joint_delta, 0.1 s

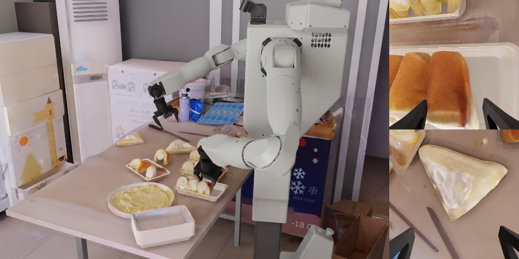R joints -69 -52 92 86 9 -10 91, 533 -322 149, -33 -15 -93, 84 39 -36, 88. L joints -1 64 -47 -125 -20 20 50, 278 156 66, 3 -42 -91, -92 34 -19, 59. Camera 124 1788 903, 12 -93 -34, -99 -13 0

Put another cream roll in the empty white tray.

R498503500495500503505502 L503486496520489492497501
